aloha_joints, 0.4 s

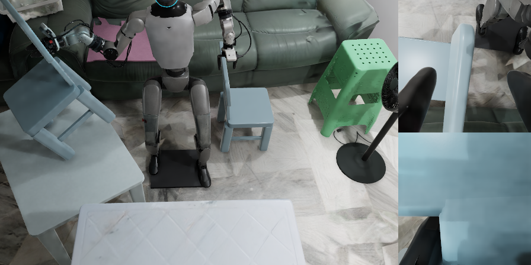R joints -11 -42 -80 -9 4 50 20, 149 -558 1006, 55 -84 3, -83 -55 -12, 46. L joints 77 39 4 -17 -36 12 -11, -51 281 728, 31 2 -95, 11 -99 1, 68. Camera 1338 34 2011, -61 5 -79, 4 100 3
[1.350, 0.674, 0.071, -0.301, -0.636, 0.211, -0.198, 0.87, -0.197, -0.730, -1.392, -0.152, 0.075, 0.876, 0.343, 0.60]

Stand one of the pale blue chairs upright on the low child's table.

[1.430, 0.636, -0.020, -0.178, -0.460, 0.144, -0.158, 0.88, -0.055, -0.901, -1.545, 0.132, 0.061, 0.623, 0.473, 0.01]
